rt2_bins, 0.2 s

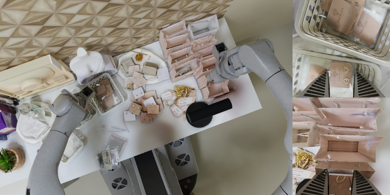R 512 -394 134, 3 0 -100, 1 -100 0, 48. L 581 173 24, 0 0 -100, -87 -50 0, 50. Camera 388 -42 1386, 11 -4 -99, -35 -94 0

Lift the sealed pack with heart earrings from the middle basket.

0 128 128 128 128 128 128 161 128 128 127 128 128 128 159
